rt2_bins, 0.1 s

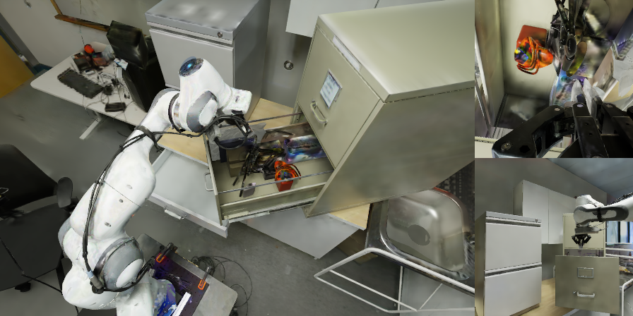R 611 -108 465, 36 -33 -87, 60 80 -6, 2. Camera 102 -346 1116, 49 28 -82, 50 -87 0

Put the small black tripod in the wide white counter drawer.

0 126 128 121 132 129 126 118
